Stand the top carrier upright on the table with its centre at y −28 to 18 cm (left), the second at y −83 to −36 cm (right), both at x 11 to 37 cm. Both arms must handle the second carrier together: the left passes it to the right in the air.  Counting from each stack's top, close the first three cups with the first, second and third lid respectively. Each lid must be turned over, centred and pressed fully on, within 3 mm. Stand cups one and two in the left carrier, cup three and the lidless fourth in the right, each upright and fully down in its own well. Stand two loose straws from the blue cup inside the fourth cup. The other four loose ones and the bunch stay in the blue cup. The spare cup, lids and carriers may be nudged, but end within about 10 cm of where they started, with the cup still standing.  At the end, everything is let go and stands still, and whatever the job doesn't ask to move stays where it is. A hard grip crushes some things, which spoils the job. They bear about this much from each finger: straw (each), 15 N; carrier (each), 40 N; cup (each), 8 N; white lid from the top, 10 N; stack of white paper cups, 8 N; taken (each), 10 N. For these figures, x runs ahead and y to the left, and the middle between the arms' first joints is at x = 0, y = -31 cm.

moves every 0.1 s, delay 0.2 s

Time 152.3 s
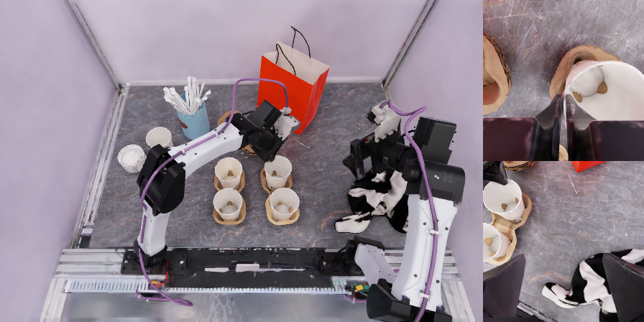C560 R568663350459557572587499550085 L520711373550584522555489417005

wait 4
L500500501
L500499503
L499499504
L500499505501501500500
L500499505
L500499505
L500498505
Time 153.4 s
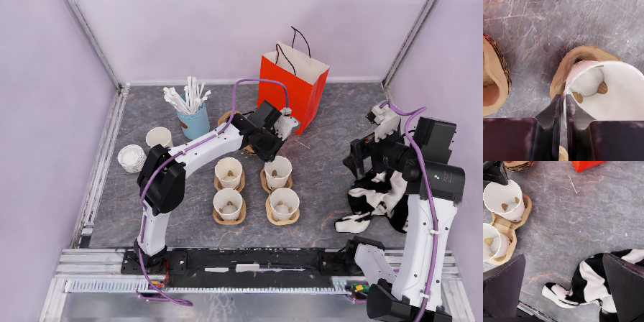C560 R568663350459557572587499550085 L520711373550584522554490417005

L500498505
L500498505
L500498505
L500498505
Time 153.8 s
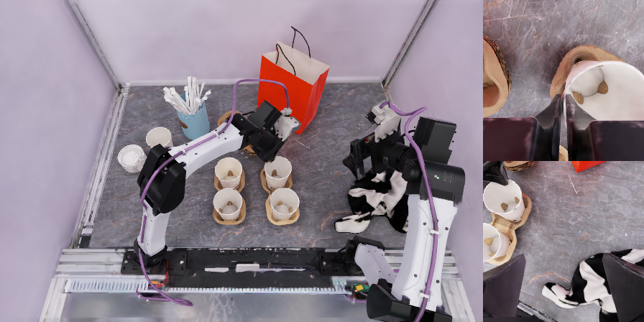C560 R568663350459557572587499550085 L520711373550584522553490416005

L500498505
L500498505
L500498503
L500498502
L499498501
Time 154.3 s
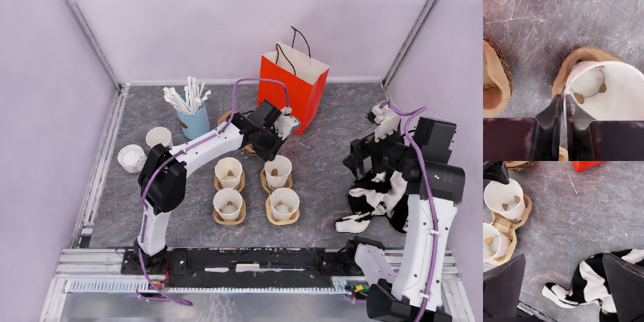C560 R568663350459557572587499550085 L520712374550584522553490416005

L499498500
L499498500
L499498500
L499498500
L499498500
hold
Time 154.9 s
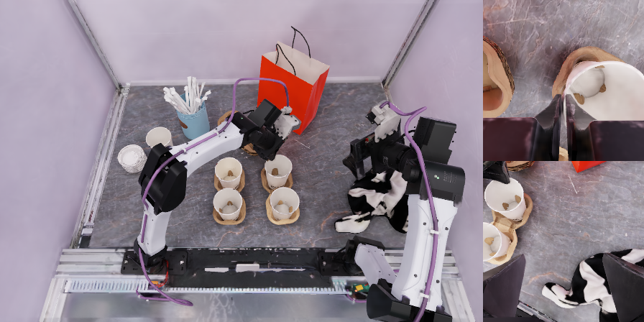C560 R568663350459557572587499550085 L520711375550584522553490416005

hold
hold
hold
L500499500500499500516
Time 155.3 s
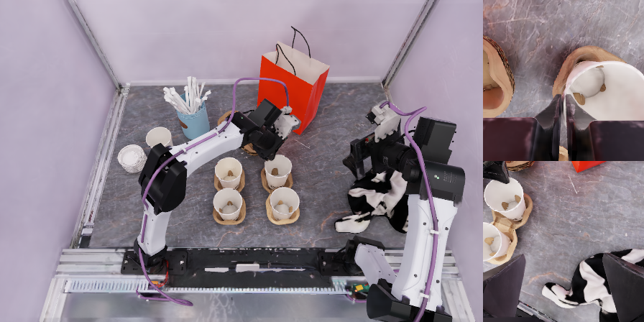C560 R568663350459557572587499550085 L520711375550584522554490416005

L500499500500499500516
L500499500500500500513
hold
hold
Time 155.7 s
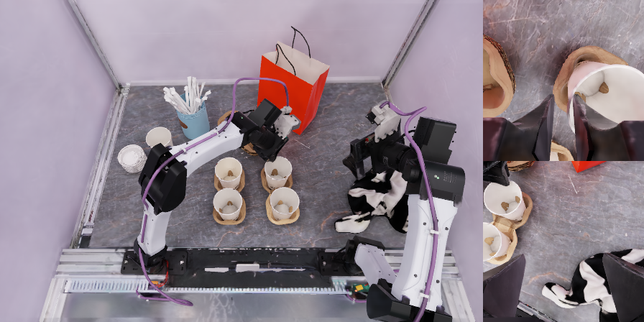C560 R568663350459557572587499550085 L520711375550584522554490416020

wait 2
L500495499
L500490499
L500477499
L500467499
L496468498
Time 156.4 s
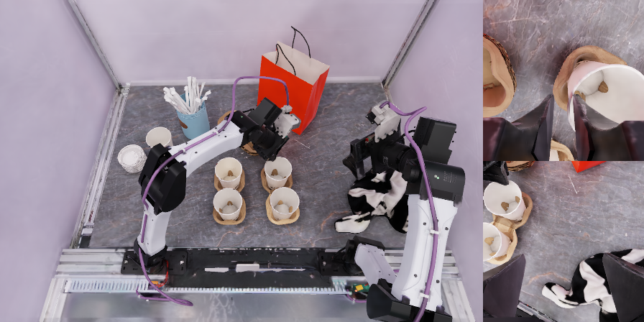C560 R568663350459557572587499550085 L520709375550584522554490416020

L492475496
L475493494497501505540
L460501495496502507540
L450501496497503507531
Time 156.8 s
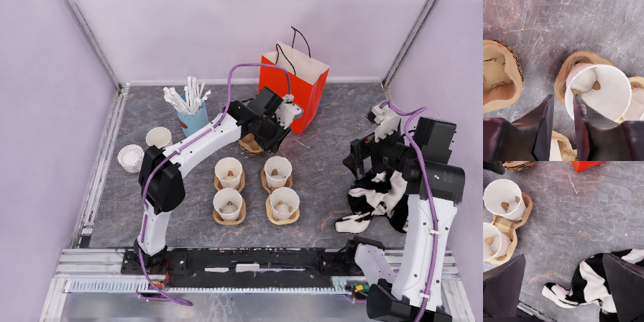C560 R568663350459557572587499550085 L520699376551583524554491416026

L445500493498504506500
L450497490498505505500
L454496487498507504500
L455497487498507504500
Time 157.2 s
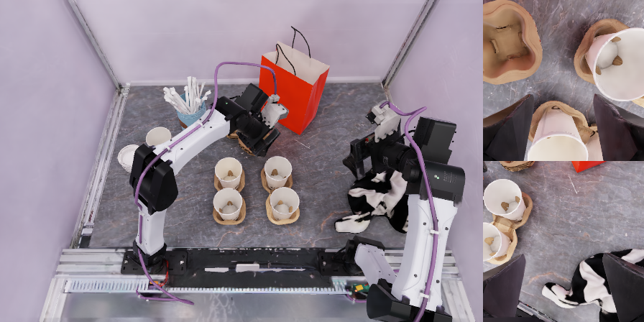C560 R568663350459557572587499550085 L506701377544587522556493417061

L454501486497507505500
L452500485497507505500
L453499484497507505500
L453499482497507505500
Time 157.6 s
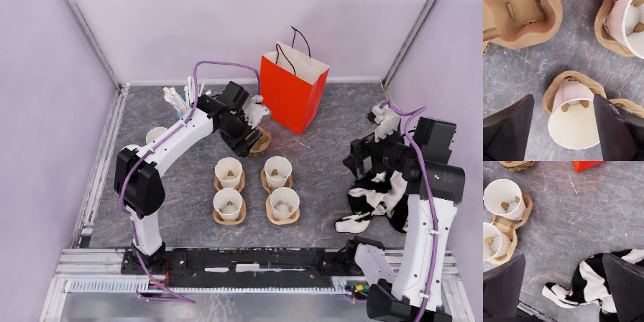C560 R568663350459557572587499550085 L492700377540589520554495416062

L453499481496507505500
L452499481496507505500
L452499481496507505500
L452500479495507505500
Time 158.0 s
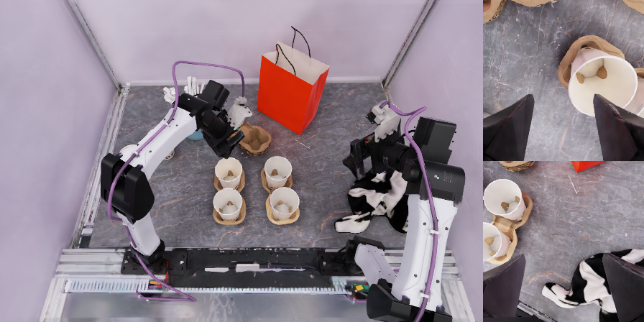C560 R568663350459557572587499550085 L478699375536591519552497415062

L452500478495507505500
L453501478495508505500
L453502478495508505500
L454502478494508505500
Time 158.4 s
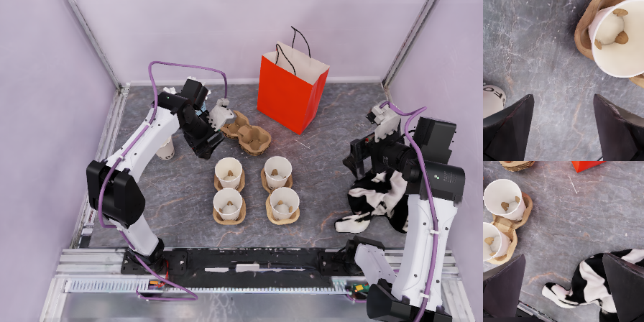C560 R568663350459557572587499550085 L463698374531594517550499414062

L455502479494508505500
L455504480494508505500
L454505480494508505500
L455506481494507506500
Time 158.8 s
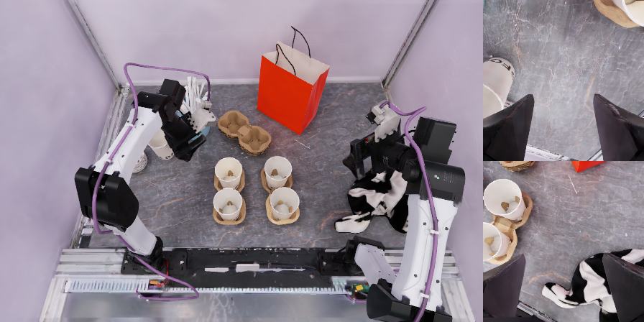C560 R568663350459557572587499550085 L448697372527595515548500412062

L455507484494507506500
L455509486495508506500
L458510487495508506500
L458514491494508506500
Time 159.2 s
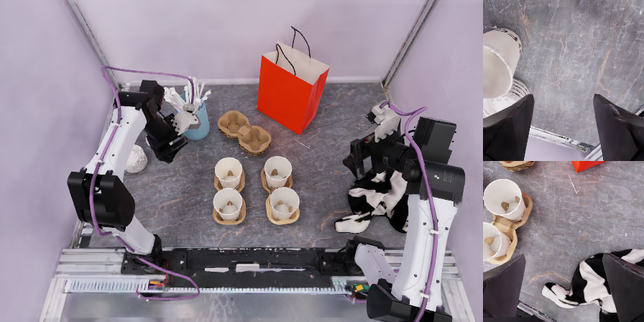C560 R568663350459557572587499550085 L434697371522597513546501411062

L459517494493508507500
L461519496493507506500
L462524501492507506500
L463525506493507506500
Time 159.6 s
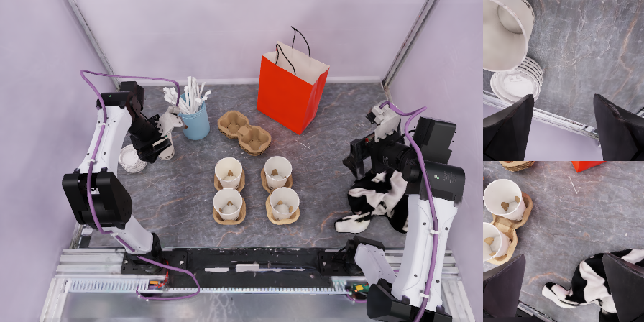C560 R568663350459557572587499550085 L421698371517598512543504410062

L464525509494507506500
L465525515495506506500
L467524519497506505500
L470523520498506505500
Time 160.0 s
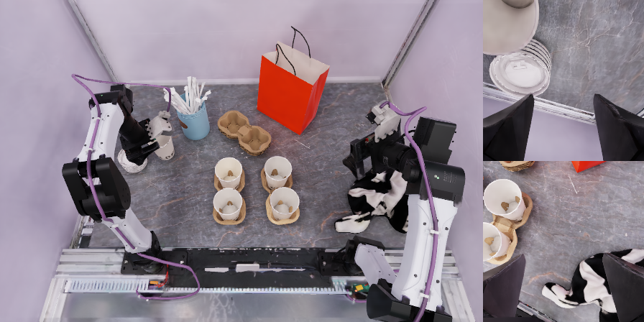C560 R568663350459557572587499550085 L409705373512599506540500408062

L478519514498505504500
L483517511498504503500
L487515509498504502500
L488515509498503502500
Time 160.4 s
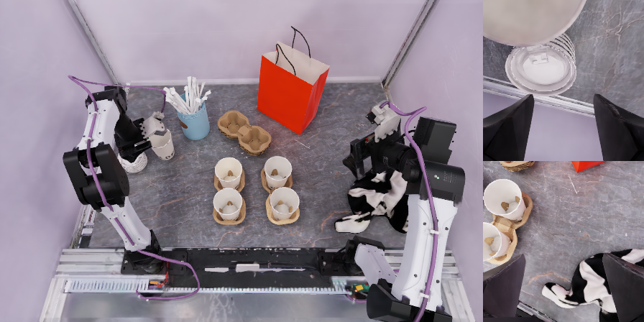C560 R568663350459557572587499550085 L400711379507600504537502407062

L489515506497503502500
L491514505497502501500
L492512504497502501500
L493511502498502501500
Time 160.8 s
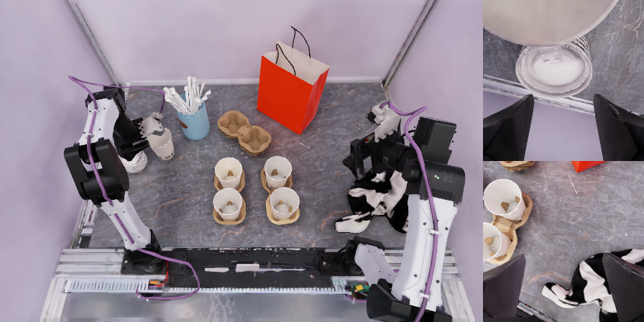C560 R568663350459557572587499550085 L397714382505600504535502406062

L494512501497502501500
L495513500497502501500
L496513499497501500500
L497511498497501500500
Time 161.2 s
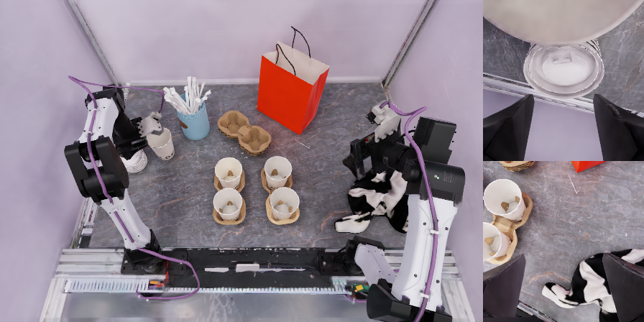C560 R568663350459557572587499550085 L395715384504600505534503406062

L498509497497501499500
L499508496497501499500
L500508496497501499500
L500508496497501499500
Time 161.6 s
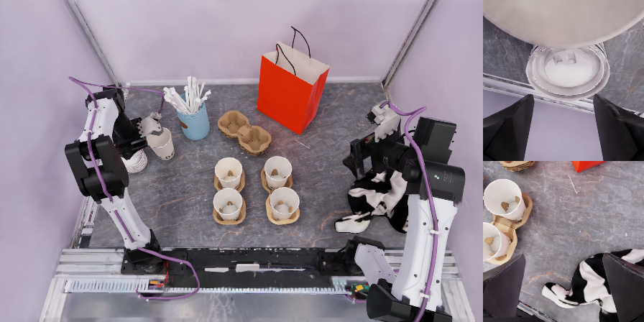C560 R568663350459557572587499550085 L394716385503600505534503406062

L501507496497501499500
L501506496
L501504496
L501502497
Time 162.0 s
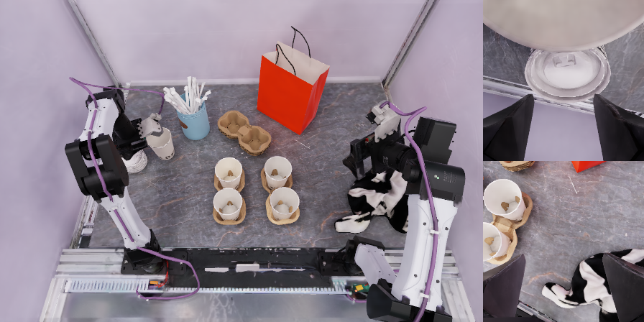C560 R568663350459557572587499550085 L394718385503600503534502406062

L501502497
L501502497
L501502498
L501501498
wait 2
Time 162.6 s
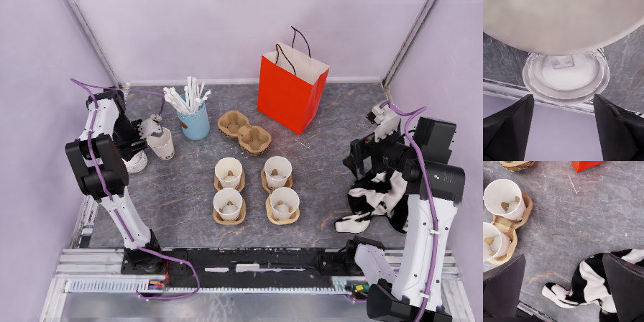C560 R568663350459557572587499550085 L394718384504600503533501406062

L501502499
L501504500
L501508500
L501509501
L501510501
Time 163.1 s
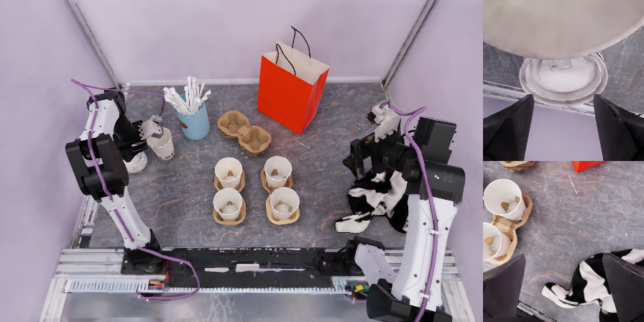C560 R568663350459557572587499550085 L394719384504600502533500406062

L501508502
L500507503
L500507503
L500508503
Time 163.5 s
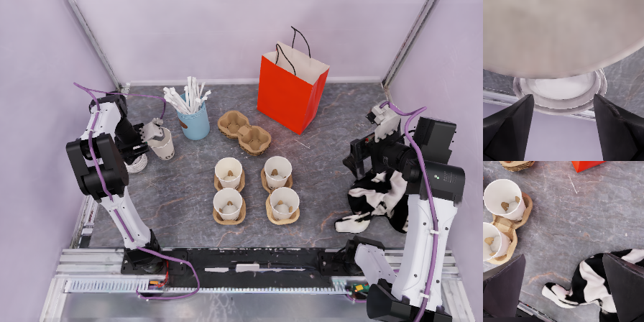C560 R568663350459557572587499550085 L394722383504600501533500406062

L501507502
L500505503
L500503502
L501502502
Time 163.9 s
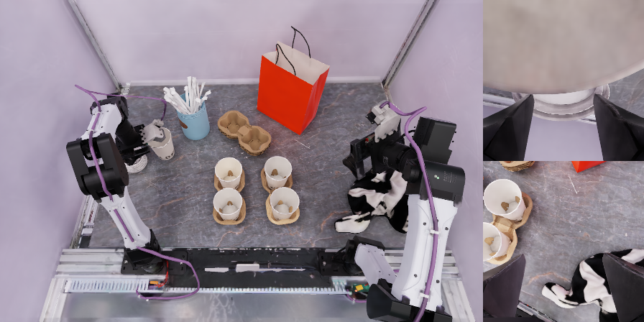C560 R568663350459557572587499550085 L394724383504600502533501406062

L501502501
L501502501
hold
hold
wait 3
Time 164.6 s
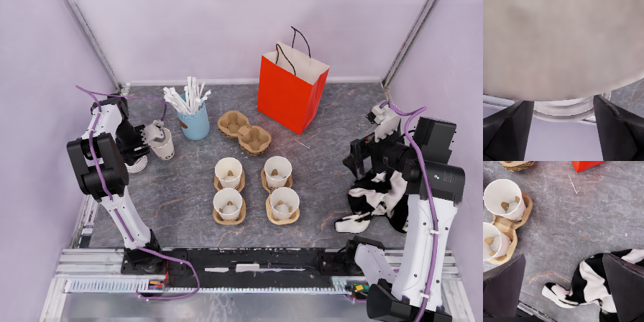C560 R568663350459557572587499550085 L394725383504600502533501406062

hold
L501500500500500500522
L500500500500500500522
L500500500500500500516
hold
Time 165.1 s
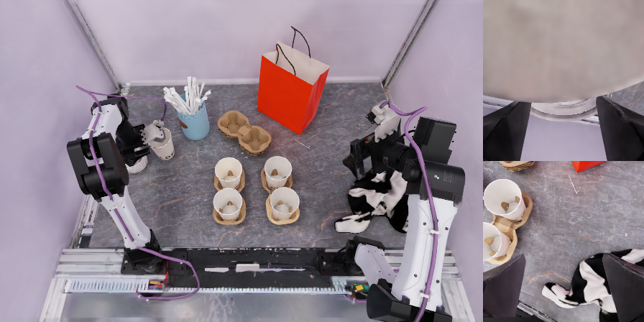C560 R568663350459557572587499550085 L394725384504600502533501406073

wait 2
L500498500
L500496500
L500489500
L500483500
L500473500
L500464500
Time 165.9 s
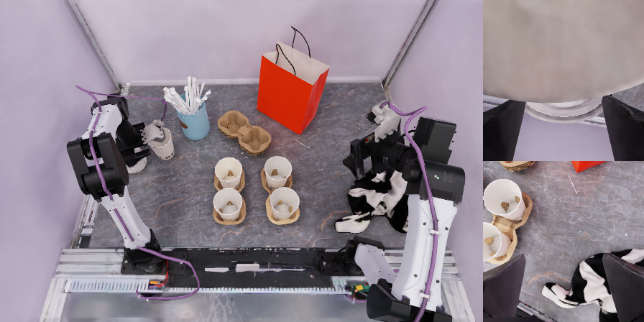C560 R568663350459557572587499550085 L394725384504600502533501406079

L500462500
L501465498
L502474496
L502479495
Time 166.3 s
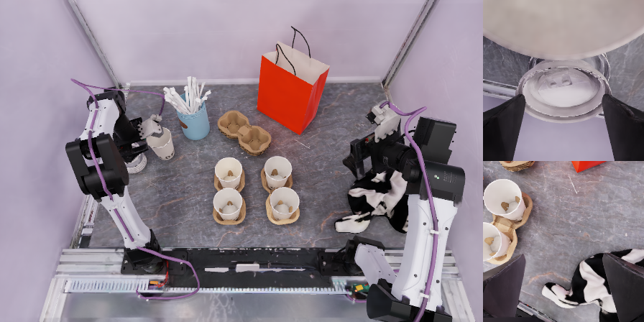C560 R568663350459557572587499550085 L394718385503600503533501406079

L501483497
L500484499
L500485500
L499485501
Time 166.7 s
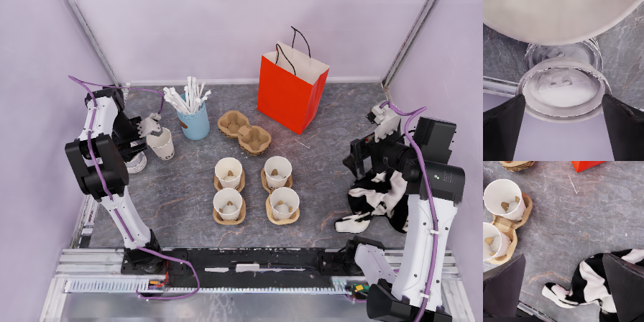C560 R568663350459557572587499550085 L394716384504600500533499406079

L500486501
L500488501
L500491500
L500493500
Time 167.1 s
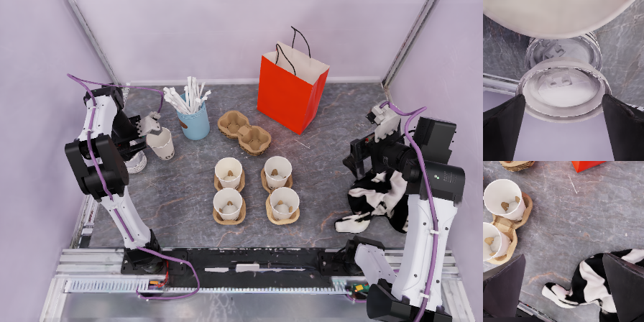C560 R568663350459557572587499550085 L394714384504600501533499406079

L500496500
hold
hold
L500502501
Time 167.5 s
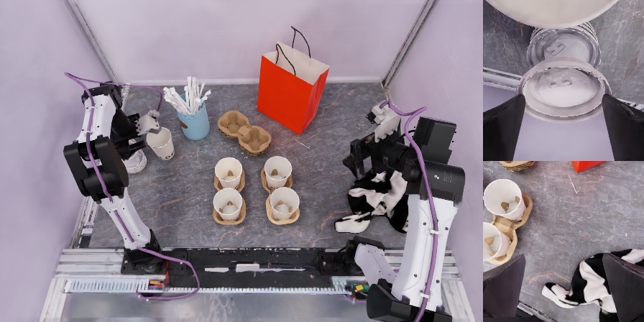C560 R568663350459557572587499550085 L394712384504600502533501406079

L500502501
L500502501
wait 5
R496502500499499502500 L503497496501500498500
R493503501497498504500 L507493491502500497500
R484506503494497507500 L516485483504500493500
R477508505491495511500 L525478474506500489500
R477508505490496511500 L524478475506500489500
R476508506489496513500 L530480475507500486500
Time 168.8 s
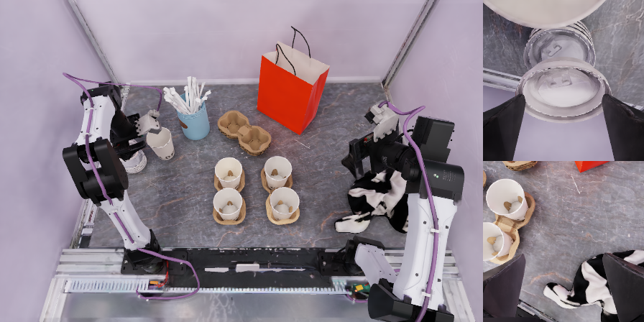C560 R566664351457557569585502552085 L396710382506600505533502406079

R473508506489496515500 L535486476507500483500
R474505505491496514500 L533494477504500484500
R471506506491495515500 L537492480506500483500
R469508506489495516500 L541491483508500481500
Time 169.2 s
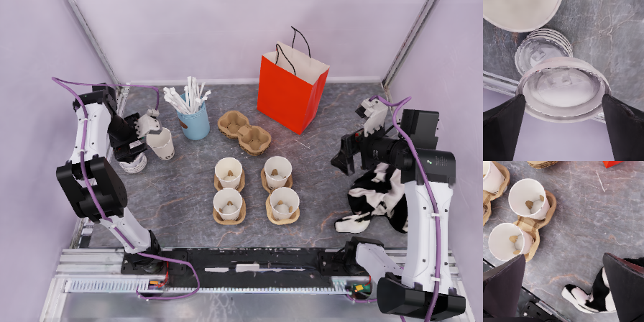C560 R560667352448560560582516555085 L404702375517597514533508406079

R473507505490496514500 L536495485506500483500
R471506505490495515500 L539494488508500482500
R469506506489495516500 L543493491510500481500
R474505504491495514500 L538498493508501483500
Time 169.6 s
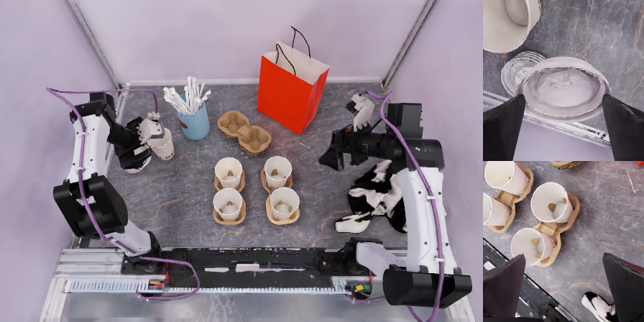C560 R553670354438560551576531556085 L413698369531593521535510407079

R471506505489495515500 L541495494509501482500
R469506505488495516500 L544493496511501481500
R473504504490495514500 L537497497508501483500
R471506504489494515500 L541495496509501482500
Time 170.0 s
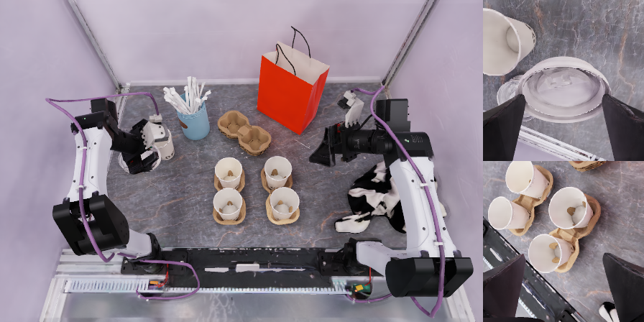C560 R546672356429556543570545556085 L423696366543585529536513408079

R470505504488494516500 L543493498511500480500
R473503502491495514500 L537498499508500483500
R470505503489494515500 L540494498510500481500
R469504504488494517500 L542491502511500480500
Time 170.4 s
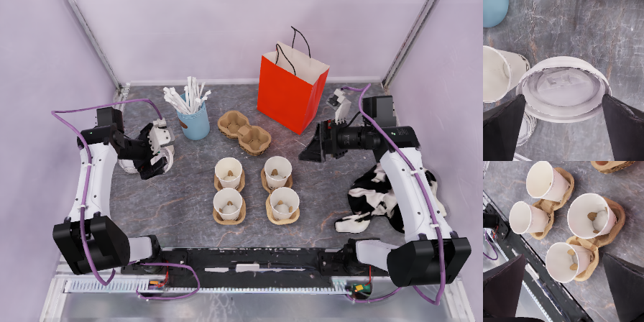C560 R538675358421552533561558554085 L434694362555576536538516409079

R474502503491495514500 L536496501508501483500
R472504503489494515500 L540493501510501482500
R470503503488493516500 L542491503512500480500
R474500502491494514500 L535496502509500483500
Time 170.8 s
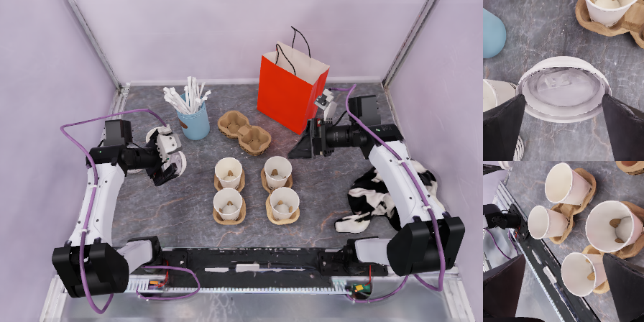C560 R530678359414545524551570550085 L444692360565564542540519410079

R472504503489493515500 L538490502510500481500
R471503503488493517500 L540486506512500480500
R476500502491494514500 L534492505509500484500
R473503502489493515500 L538489502511500482500
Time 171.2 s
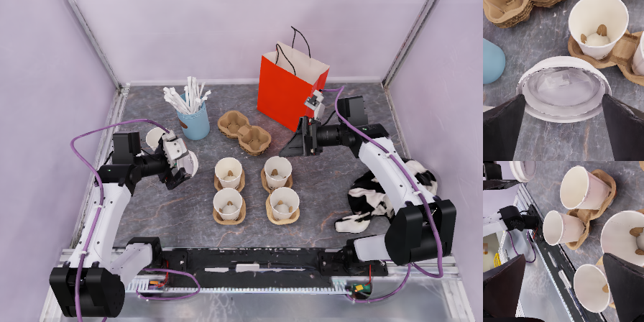C560 R523680361409537516540580545085 L454692358573550547543520412079

R471501503489493516500 L538484506513498481500
R476499501491494514500 L530490506511498484500
R474502502489493515500 L532487506512497483500
R473499503489493516500 L533483510514495481500
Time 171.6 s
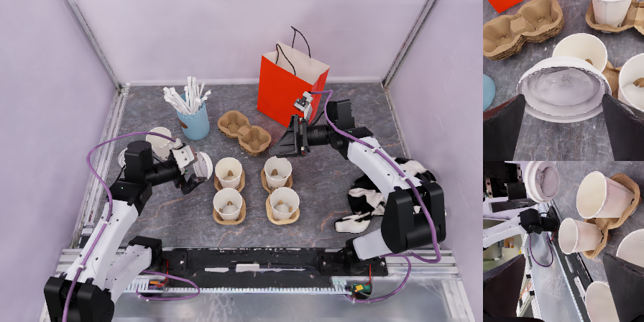C560 R515682363404527508528588537085 L466691355581534547543520412079

R478497502492493514500 L528486509512495484500
R476500502491493514500 L529484507513495483500
R477497502492493514500 L525479511514493482500
R478497502493494513500 L525483509513493483500
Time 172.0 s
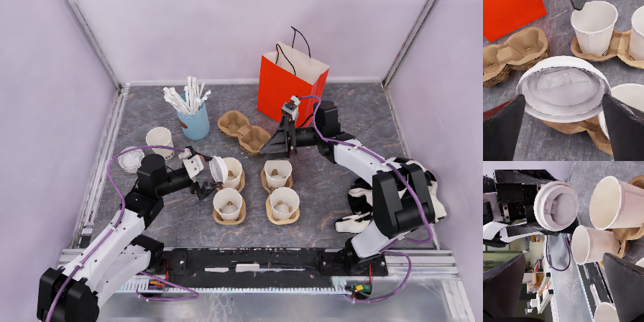C560 R508685364401516501515595528085 L477691353586520547544520412079

R479498499492494512500 L519486508510494486500
R482496498494495511500 L511485511509493488500
R484494498495496510500 L506484510508493490500
R486495497496496509500 L505486507508494491500
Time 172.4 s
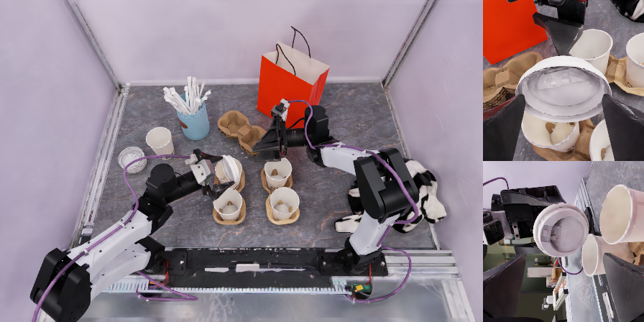C560 R501687366400505495504598519085 L485690353587507549547521414080

R490495497497497506500 L503491506505495493500
R491495496498498505500 L500496506504496495500
R492495496499499504500 L499497505503496496500
R490496496499499504500 L499498504503497497500
